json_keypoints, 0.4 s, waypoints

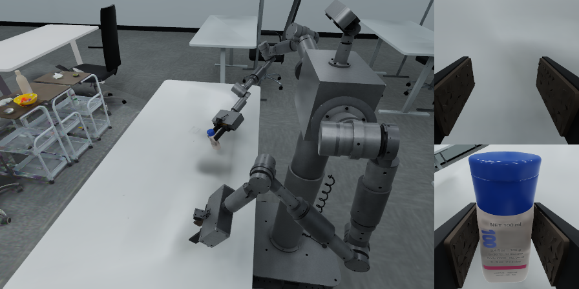R 391 -125 108, 50 78 -38, 74 -61 -27, 36. L 364 426 155, 56 -4 -83, -3 -100 2, 50. Camera 247 849 833, 10 -78 -62, -99 -13 0
{"right": {"points": [331.5, -218.3, 153.7, 370.3, -107.6, 115.9, 412.3, -141.9, 100.5]}, "left": {"points": [297.2, 430.8, 254.8, 362.6, 391.5, 155.9, 365.0, 461.3, 154.4]}}

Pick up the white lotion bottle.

{"right": {"points": [339.4, -225.2, 145.8, 383.1, -118.4, 111.3, 400.2, -128.3, 108.2]}, "left": {"points": [297.3, 430.7, 254.7, 362.8, 391.5, 155.6, 365.1, 461.6, 154.3]}}
